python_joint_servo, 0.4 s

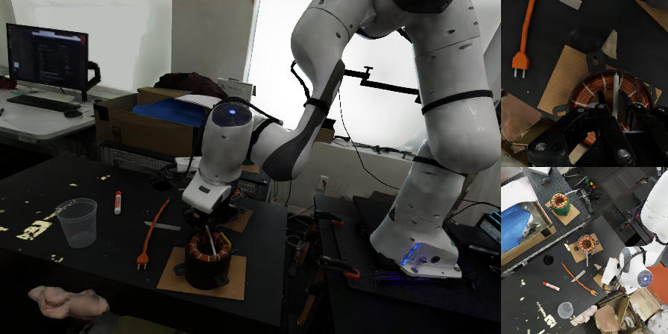R joints -23 30 35 -129 -60 146 -63, 521 95 131, 13 -21 -97, -85 -52 0, 21. Camera 406 577 572, 6 -90 -44, -98 -14 16
arm.servo_j([-0.409, 0.530, 0.604, -2.250, -1.043, 2.542, -1.102])
arm.gripper.move(0.021)

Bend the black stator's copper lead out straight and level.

arm.servo_j([-0.690, 0.418, 0.833, -2.375, -0.737, 2.576, -1.531])
arm.gripper.move(0.026)
